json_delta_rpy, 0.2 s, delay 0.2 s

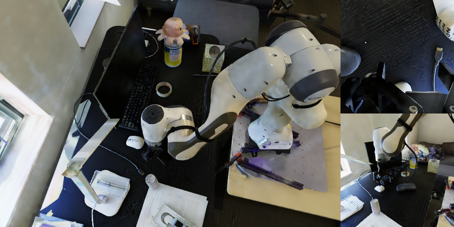R 494 246 151, 0 4 -100, 46 89 4, 78. Camera 377 529 1102, 9 -45 -89, -98 -21 1

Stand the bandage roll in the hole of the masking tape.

{"arm": {"position": {"x": -2.3, "y": 21.2, "z": 1.4}, "rotation": {"roll": 0.1, "pitch": -0.1, "yaw": -2.2}}}
